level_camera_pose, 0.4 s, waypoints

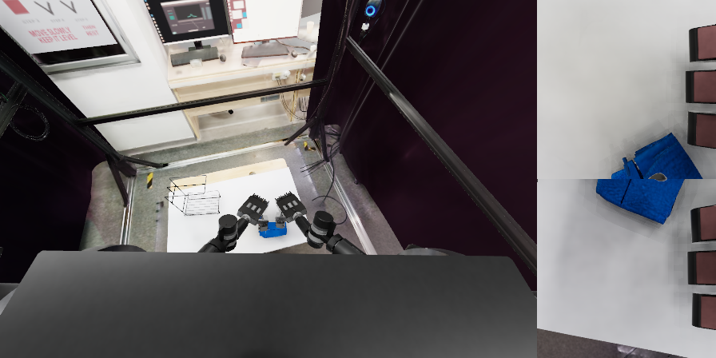R 78 988 322, -75 66 -2, 46 54 71, 51, tips -24 92 160, -26 140 167, -31 162 143, -30 185 120. L -60 985 308, 75 66 -11, 37 -55 -75, 50, tips -22 -99 157, -26 -148 162, -32 -171 139, -32 -189 112. Base. Camera 1047, -1 86 51, 100 1 0
R520747331425566498546554571051t500500500i500500500m500500500r500500500 L485746327575566489537445425050t500500500i500500500m500500500r500500500 B500500500

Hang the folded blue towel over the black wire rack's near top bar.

R519748330425566501549555568050i501500500 L483747311574565483531444423050i500499501
